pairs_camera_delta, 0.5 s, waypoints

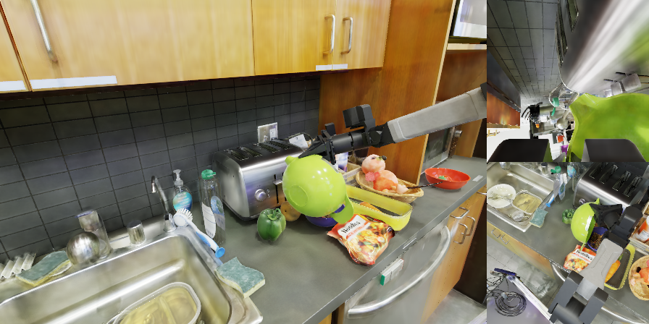R 171 -12 681, -95 23 22, 29 91 30, 5. Camera 469, -7 -94 -34

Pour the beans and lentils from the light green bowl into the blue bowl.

position x=-65 y=+51 z=-72 rotation rx=+28.1 ry=+8.9 rz=-28.0 grip=-5
